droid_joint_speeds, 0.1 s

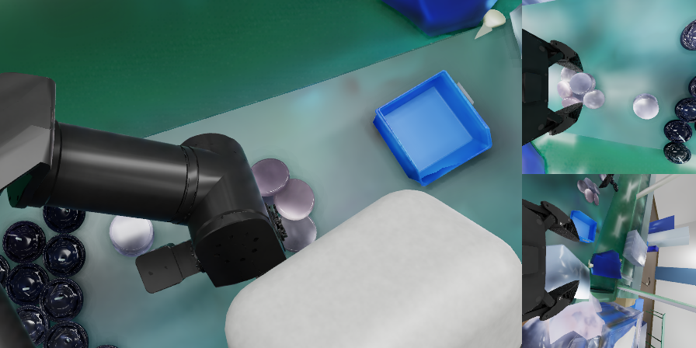R joints 33 -7 -61 -139 -1 42 78, 259 -455 216, 75 28 -60, 37 -93 1, 92. L joints -96 14 -128 -121 -71 -46 -42, 241 35 43, 15 -6 -99, 99 5 15, 75. Camera 143 50 1091, 15 -5 -99, -32 -95 0

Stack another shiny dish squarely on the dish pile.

[0.00, 0.00, 0.00, 0.00, 0.00, 0.00, 0.00, 0.00, -0.01, -0.02, -0.01, 0.02, 0.00, -0.01, 0.05, 0.19]
